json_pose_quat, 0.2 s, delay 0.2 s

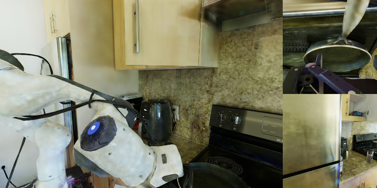R 265 -510 188, 64 -1 -77, 1 100 0, 87. Camera -38 -734 546, 61 78 -14, 78 -62 -1
{"arm": {"position": [0.265, -0.510, 0.188], "rotation": [0.338, 0.005, 0.941, -0.004], "gripper": 0.087}}

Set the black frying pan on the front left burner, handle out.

{"arm": {"position": [0.264, -0.509, 0.189], "rotation": [0.336, 0.011, 0.942, 0.000], "gripper": 0.088}}
